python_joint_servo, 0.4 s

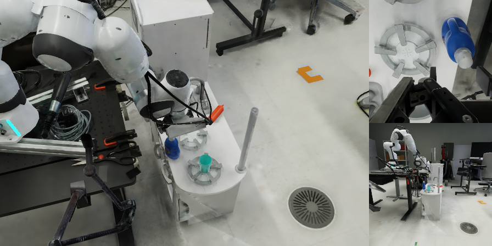R joints -36 57 23 -118 -34 166 -87, 519 -22 145, -1 21 -98, -99 -14 -2, 55. Camera 358 -840 1202, 15 62 -77, 97 -23 1
arm.servo_j([-0.628, 0.992, 0.396, -2.059, -0.596, 2.889, -1.520])
arm.gripper.move(0.055)

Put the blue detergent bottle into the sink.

arm.servo_j([-0.644, 0.983, 0.400, -2.073, -0.604, 2.864, -1.547])
arm.gripper.move(0.056)
